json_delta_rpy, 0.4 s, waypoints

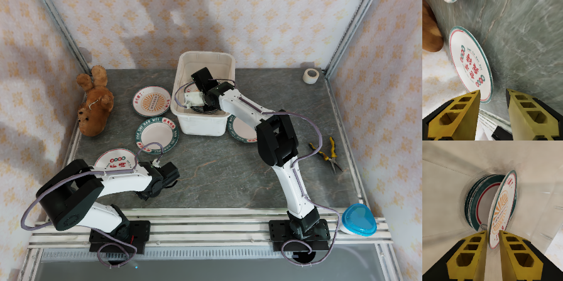R 502 4 120, 62 10 -78, 76 14 63, 17. L 174 282 34, 38 56 -73, -42 -60 -68, 39. Camera -170 -5 946, 50 0 -87, -1 -100 0

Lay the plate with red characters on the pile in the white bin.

{"right": {"position": {"x": -1.0, "y": -2.9, "z": -42.1}, "rotation": {"roll": -1.3, "pitch": 8.6, "yaw": -0.4}, "grip": 0.26}, "left": {"position": {"x": 25.5, "y": 13.1, "z": -8.5}, "rotation": {"roll": -0.1, "pitch": -1.0, "yaw": -0.7}, "grip": 0.43}}
